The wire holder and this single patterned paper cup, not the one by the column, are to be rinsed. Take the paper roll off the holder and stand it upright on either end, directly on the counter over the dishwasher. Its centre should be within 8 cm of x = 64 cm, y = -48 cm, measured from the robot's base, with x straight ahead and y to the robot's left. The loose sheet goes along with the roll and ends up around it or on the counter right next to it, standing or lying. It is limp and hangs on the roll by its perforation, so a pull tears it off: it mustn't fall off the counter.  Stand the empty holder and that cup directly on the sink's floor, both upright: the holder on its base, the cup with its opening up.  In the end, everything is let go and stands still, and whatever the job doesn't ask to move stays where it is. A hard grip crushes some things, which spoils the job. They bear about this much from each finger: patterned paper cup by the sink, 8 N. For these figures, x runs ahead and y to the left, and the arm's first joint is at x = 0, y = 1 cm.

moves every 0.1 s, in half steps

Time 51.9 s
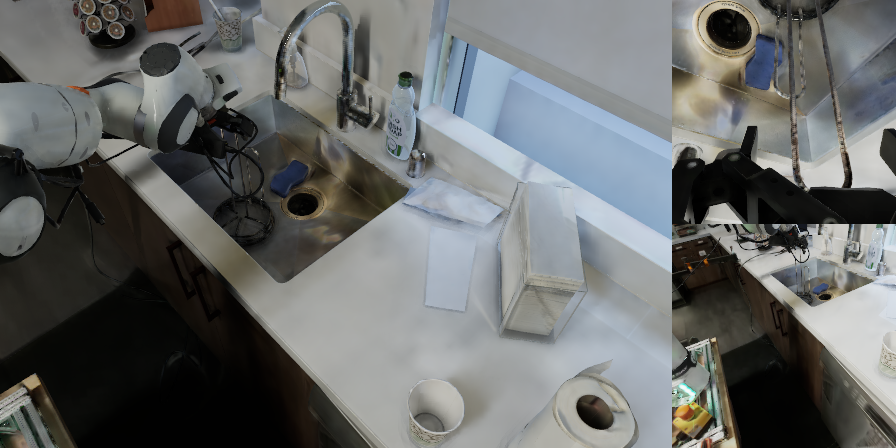C549 R436699490514586550405498530089e388610354

hold
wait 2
R494488479
R488476459
R483464432
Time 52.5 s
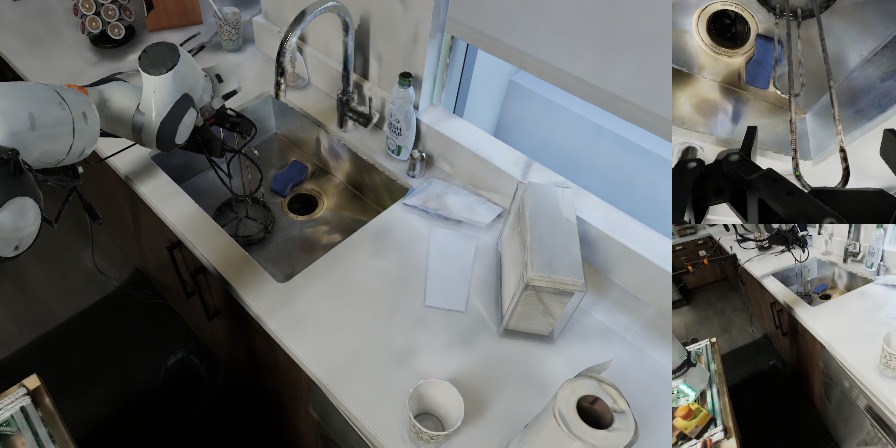C549 R436697489514586550405497530089e388609352

R480458410
R481460406
R496472398501504498500
R511482395501510496500
